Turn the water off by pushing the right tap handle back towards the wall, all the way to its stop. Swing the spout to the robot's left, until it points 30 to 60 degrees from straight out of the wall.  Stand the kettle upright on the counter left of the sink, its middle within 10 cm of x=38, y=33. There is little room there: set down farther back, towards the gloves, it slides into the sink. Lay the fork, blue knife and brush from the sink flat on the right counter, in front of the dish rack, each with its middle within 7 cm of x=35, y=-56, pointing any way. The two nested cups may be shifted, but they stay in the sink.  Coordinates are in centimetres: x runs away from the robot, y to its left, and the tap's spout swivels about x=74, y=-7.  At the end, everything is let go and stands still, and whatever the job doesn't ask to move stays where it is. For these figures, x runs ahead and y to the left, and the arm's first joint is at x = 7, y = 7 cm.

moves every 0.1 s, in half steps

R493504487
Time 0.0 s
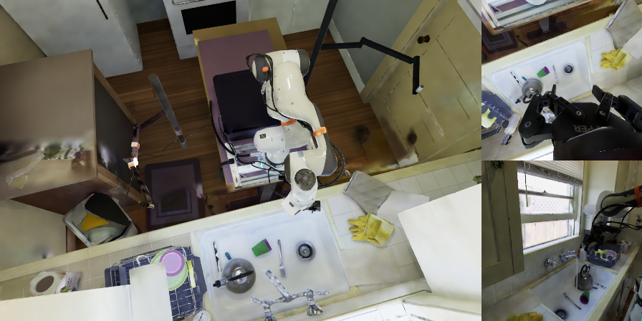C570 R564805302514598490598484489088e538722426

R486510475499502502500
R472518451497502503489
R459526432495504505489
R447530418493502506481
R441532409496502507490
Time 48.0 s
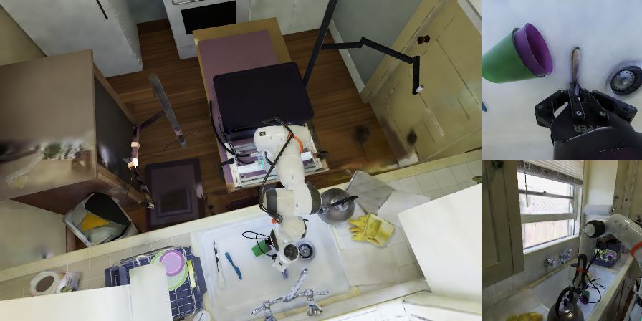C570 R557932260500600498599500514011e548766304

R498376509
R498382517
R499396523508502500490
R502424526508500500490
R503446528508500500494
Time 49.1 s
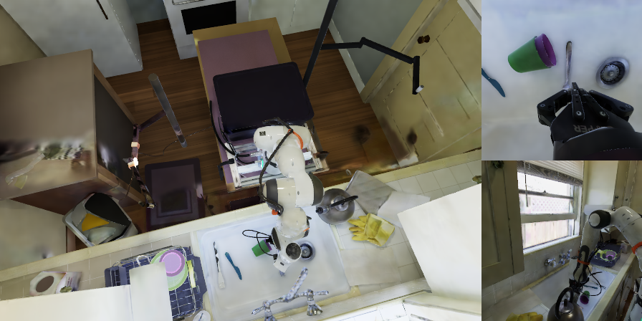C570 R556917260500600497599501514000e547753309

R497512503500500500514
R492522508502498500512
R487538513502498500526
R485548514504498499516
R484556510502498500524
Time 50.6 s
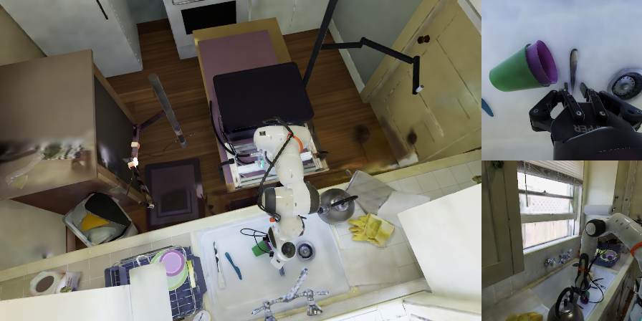C570 R554933265500600501599500513037e547766304

R497522488
R497520488
R497516488
R499510488
R499506488
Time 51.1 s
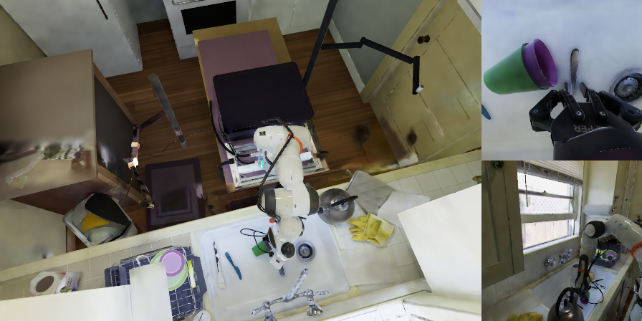C570 R554935265500600501599500514037e547768304

R499506488
R499506488
R498506490
R498506492
R499506496
R500506498
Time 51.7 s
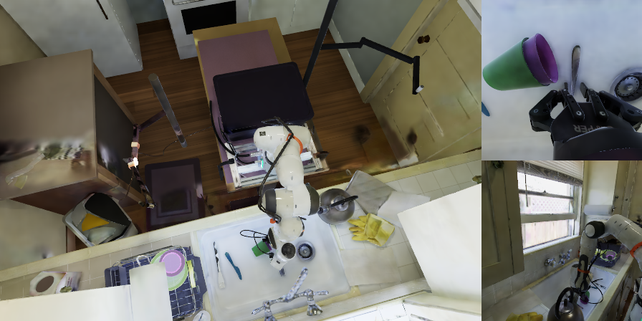C570 R554935264500600500599500515037e547768304

R500500500
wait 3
R500500500500500500493
R500500500500500500493
R500498502500500500486
R505496503500500500491
R505496505500500500471
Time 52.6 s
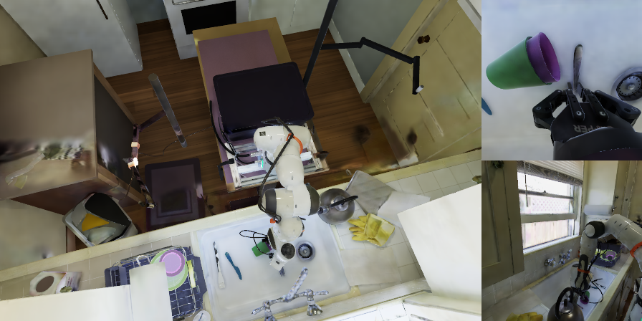C570 R553935263499600499599501515019e547768304

R508496506502500500478
R506496507501500498482
R506496507501500498489
R504496507501500498489
R504496507501500498489
R504496507
R504496507
R504496507
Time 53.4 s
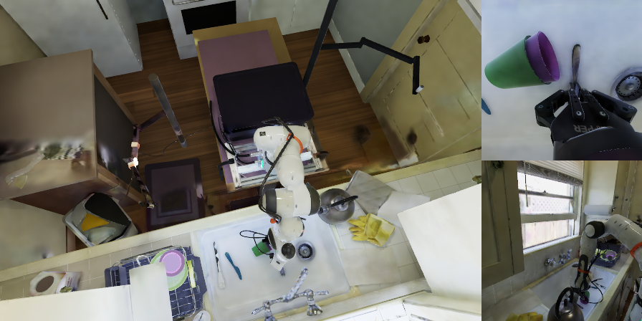C570 R553935263499600499599501516010e547768304

R504496507
R501496506
R501496506
R499496504
R499496504
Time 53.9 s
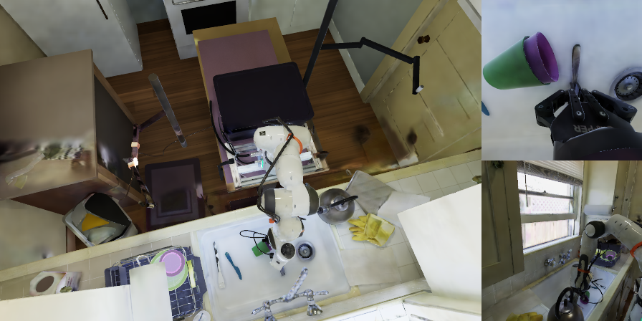C570 R554935263500600500599500516010e546768304

R499496504
R499496504
R499496502
hold
R500496498
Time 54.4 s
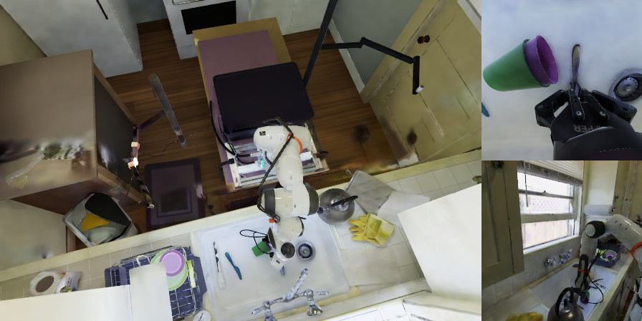C570 R554934264500600500599500516010e546768304

R499496496
R499496496
R499496496
R499498496
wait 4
R500490500
R500478500
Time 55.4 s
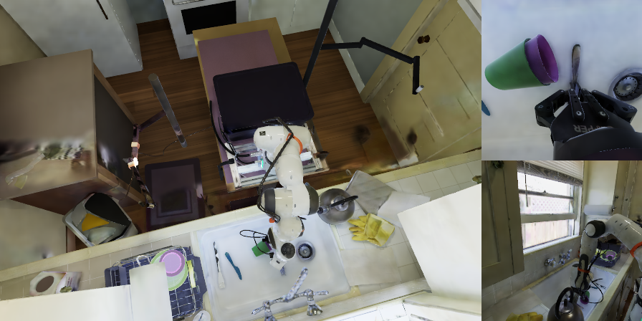C570 R554934264500600500599500516010e546767304

R500464500
R500452502
R501436504
R501424504
R501416506
